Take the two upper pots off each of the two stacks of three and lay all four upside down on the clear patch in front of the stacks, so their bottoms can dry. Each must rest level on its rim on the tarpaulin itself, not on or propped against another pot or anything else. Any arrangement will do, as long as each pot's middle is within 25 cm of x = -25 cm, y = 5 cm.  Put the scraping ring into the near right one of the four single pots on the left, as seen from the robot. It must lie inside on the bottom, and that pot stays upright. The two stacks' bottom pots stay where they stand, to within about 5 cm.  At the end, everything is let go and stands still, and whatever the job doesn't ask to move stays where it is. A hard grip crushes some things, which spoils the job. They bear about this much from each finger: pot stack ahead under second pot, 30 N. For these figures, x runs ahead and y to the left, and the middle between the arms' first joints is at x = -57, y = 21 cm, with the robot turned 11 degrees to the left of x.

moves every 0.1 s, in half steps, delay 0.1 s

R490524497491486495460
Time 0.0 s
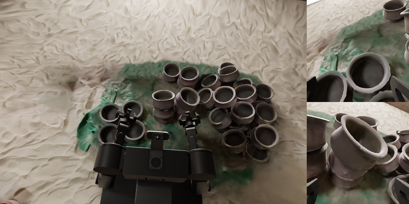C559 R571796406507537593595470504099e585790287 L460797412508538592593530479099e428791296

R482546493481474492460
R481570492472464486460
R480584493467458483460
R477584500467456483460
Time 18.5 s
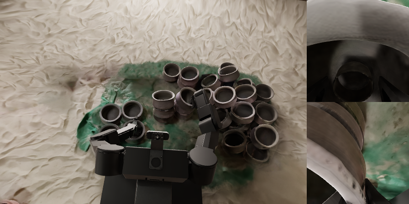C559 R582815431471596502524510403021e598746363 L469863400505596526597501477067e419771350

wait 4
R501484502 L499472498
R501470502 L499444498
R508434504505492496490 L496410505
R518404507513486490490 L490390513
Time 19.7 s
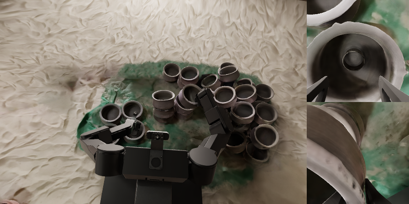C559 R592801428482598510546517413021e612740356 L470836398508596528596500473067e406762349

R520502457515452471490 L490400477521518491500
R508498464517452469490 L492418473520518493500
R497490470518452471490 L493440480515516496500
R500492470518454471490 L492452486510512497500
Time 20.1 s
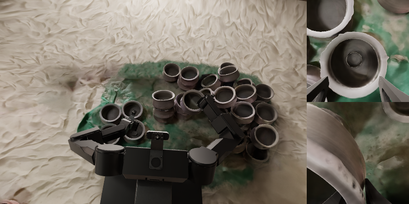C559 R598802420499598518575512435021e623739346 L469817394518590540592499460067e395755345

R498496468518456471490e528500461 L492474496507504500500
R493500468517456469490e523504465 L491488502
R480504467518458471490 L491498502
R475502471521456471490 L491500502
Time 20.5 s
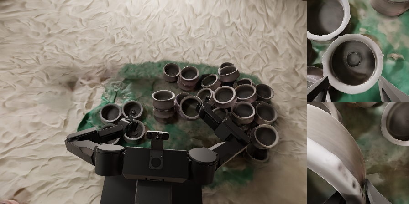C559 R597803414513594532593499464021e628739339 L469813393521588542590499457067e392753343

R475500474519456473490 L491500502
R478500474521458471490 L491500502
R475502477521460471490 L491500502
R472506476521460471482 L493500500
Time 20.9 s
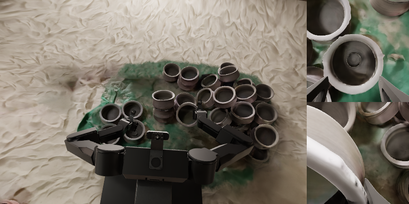C559 R592804409519584551598481495019e630738335 L469813393520588542590500457067e392753343

R469508479522458473482 L496500501
R470508478522460473482
R471508479524462472490
R469508483525460473490
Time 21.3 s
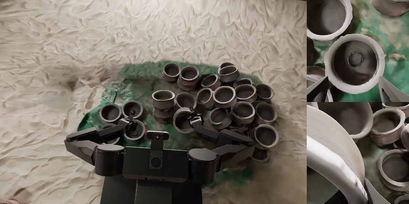C559 R585807406515570569589460521019e630739334 L468813393520588542590500457067e392752343

R468510484523460475490
R472512486525462473490e495518491
R475516491526464475490e494522492
R478520494526466475490
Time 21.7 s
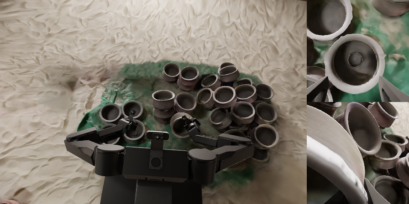C559 R576808403503556583572441537019e629741334 L468813393520588543590500457067e392752343

R476518498528464474490
R468516502529462478490
R466518501529460478490
R471522502530462477490
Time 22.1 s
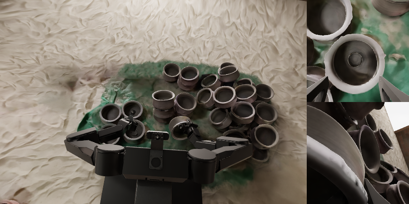C559 R569812401483538591544421542019e627744334 L468813393520588543590500457067e392752343

R476524505530462477490
R476524508531464478490
R480522510531464478490
R481524515531462478490e475526510
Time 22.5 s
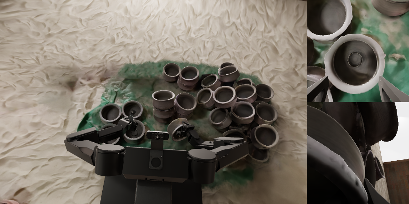C559 R561817400459525588518408535019e623748337 L468813393520588543590500457067e392752343

R488526514533460477490e473528511
R497526520533466480490
R505530519528474484490
R508538517522480486490
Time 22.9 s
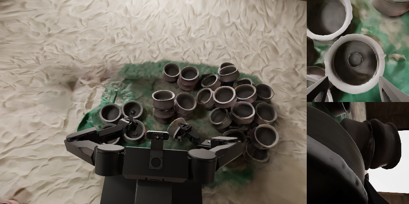C559 R557823400437516576496402518019e618754339 L468813393520588543590500457067e392752343

R508542507513490490490
R510540503506498498490
R506524501
R503522508
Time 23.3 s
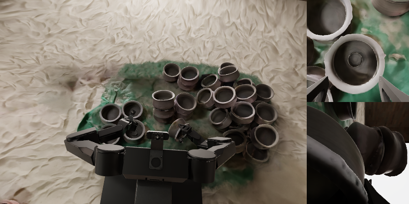C559 R557830400430514571491401510019e612759340 L468813393520588543590500457067e392752343

R496518505
R501518502
R505518496
R505520496
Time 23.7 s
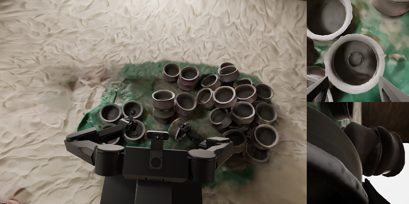C559 R556829401430511571493401508020e610761341 L468813393520588543590500457067e392752343

R505520496
R505520496
R505520496
R505520496
R507524487499504496508
R510528477
R514532472
R518536464496500495500
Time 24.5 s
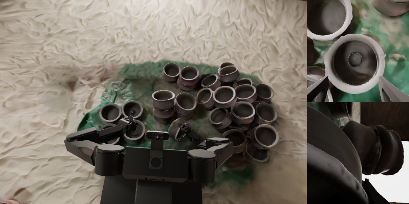C559 R557829401432509572494400507020e610761340 L468813393520588543590500457067e392752343

R527538456495500494500
R537538449495500494500
R539540442492498493500
R544540439492498493500
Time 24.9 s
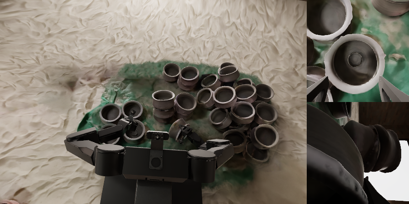C559 R559830397432507573495400505020e611762338 L468813393520588543590500457067e392752343

R542536443492500493500
R547538436492500493508
R550538437492500493500
R550538437492500493500
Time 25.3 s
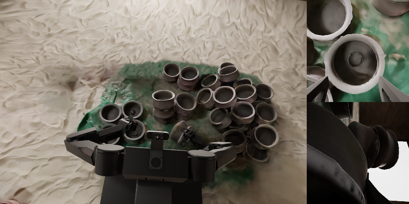C559 R564831392431507572495400505023e613763335 L468813393520588543590500457067e392752343

R543538444492500493508
R543538447491500492500
R543540447491500492500
R546542445490500490500
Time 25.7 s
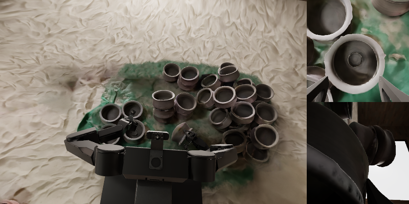C559 R567831388431506572496400504024e614763332 L468813393520588543590500457067e392752343

R546544445490500490500
R546544442490500490500
R546546439489502489508
R547548436489500489500
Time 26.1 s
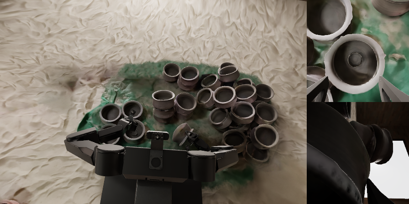C559 R570831386431504573497400503026e615764330 L468813393520588543590500457067e392752343

R547548436487500490500
R544550436486500488500
R538550441486498488508
R539550440486498488500e511510461
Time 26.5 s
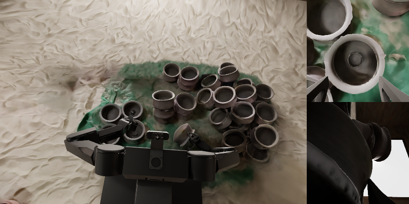C559 R573831383431504573497400503028e616764328 L468813393520588543590500457067e392752343

R536550439486500488500e511510461
R539550440486500488500
R535550440486498488500
R532550440487498490508
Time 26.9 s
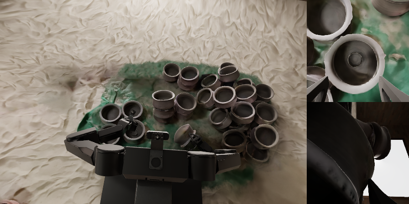C559 R576831381432504573497400503029e617764325 L468813393520588543590500457067e392752343

R534550436487498490500
R530550441486498488500
R525548448484498489500
R525546450484498489500
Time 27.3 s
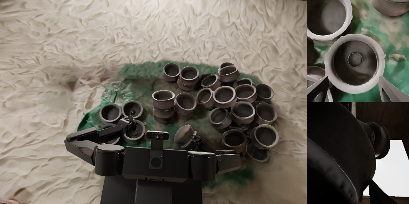C559 R577831379432504573497400502031e618764324 L468813393520588543590500457067e392752343

R522546450485498491500
R522546450485498491500
R519546453487498490508
R519546453487498490500
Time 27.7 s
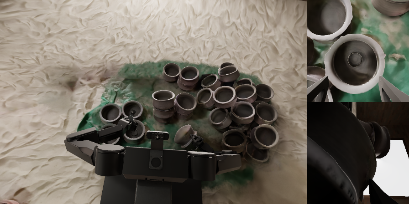C559 R578832379432504573497400503031e618764324 L468813393520588543590500457067e392752343

R519546453487498490500
R517546454485498491500
R517546454485498491500
R524544446487498490500
R529544440487498490500
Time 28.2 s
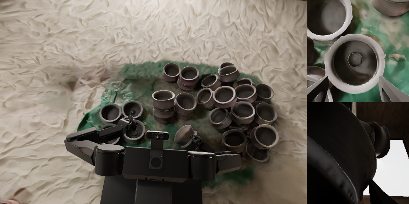C559 R578832379432504573497400502031e618764323 L468813393520588543590500457067e392752343

R537544436485498491500
R540542437487498490500
R540540437489500489508
R541540435487500490500
